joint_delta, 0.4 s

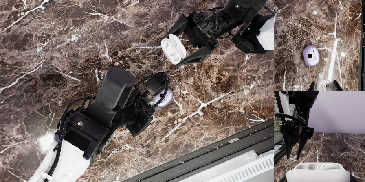R joints 32 112 52 59 -72 1, 299 -61 180, -16 99 0, 99 16 -2, 68. L joints -52 94 67 -29 24 12, 201 34 128, -1 -64 -77, -94 -25 22, 26. Camera 135 98 757, 18 -7 -98, -37 -93 0

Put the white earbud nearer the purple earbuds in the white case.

R500500500500500500459 L568464382849639474496
